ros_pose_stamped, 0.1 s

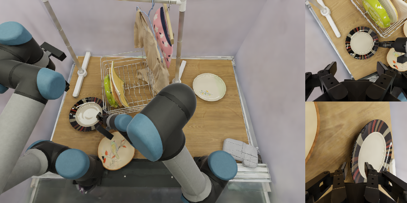R 259 265 43, 32 59 -74, 36 65 67, 38. L 300 376 358, 8 5 -100, -50 -86 -9, 85. Camera -118 -35 981, 47 2 -88, 1 -100 -1
right_pose: {position: {x: 0.2594, y: 0.2651, z: 0.0425}, orientation: {x: 0.236, y: 0.903, z: 0.348, w: 0.089}}
right_gripper: {position: 0.0378}
left_pose: {position: {x: 0.2996, y: 0.3762, z: 0.3575}, orientation: {x: -0.964, y: 0.262, z: -0.034, w: 0.035}}
left_gripper: {position: 0.0850}

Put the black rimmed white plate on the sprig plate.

right_pose: {position: {x: 0.2610, y: 0.2698, z: 0.0371}, orientation: {x: 0.236, y: 0.903, z: 0.349, w: 0.089}}
right_gripper: {position: 0.0370}
left_pose: {position: {x: 0.2998, y: 0.3761, z: 0.3577}, orientation: {x: -0.964, y: 0.262, z: -0.034, w: 0.035}}
